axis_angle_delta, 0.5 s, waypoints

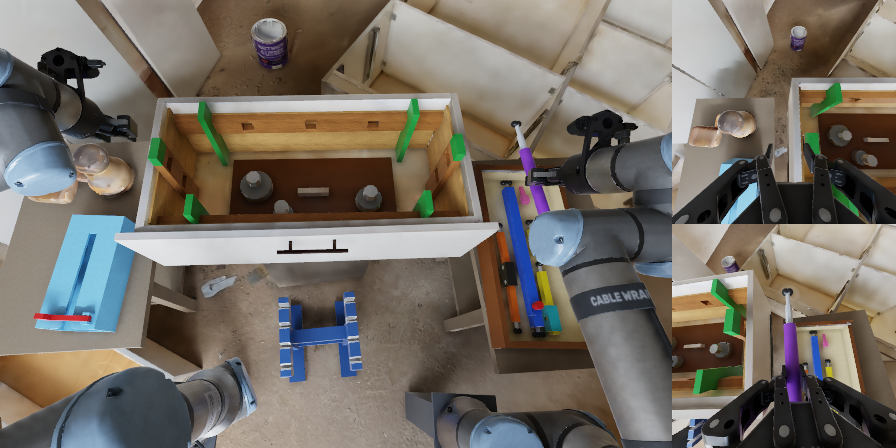R 522 -422 837, 38 10 -92, 5 -99 -9, 23. L 571 468 854, 34 3 -94, 8 -100 0, 51. Camera 148 6 1476, 37 -1 -93, 4 -100 2

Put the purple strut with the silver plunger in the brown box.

right position: -0.4 -0.8 -0.3; rotation: -0.12 -0.99 0.00 0.4; gripper: 0.0
left position: 0.0 0.0 0.0; gripper: 5.2
